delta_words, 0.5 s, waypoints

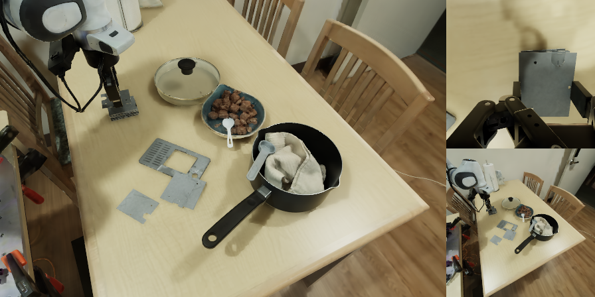R -271 521 577, -1 100 1, -34 -1 94, 58. Camera 586, 3 79 61, 100 -4 0

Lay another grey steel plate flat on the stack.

R right 6 down 25 away 9 ccw 3 close 13
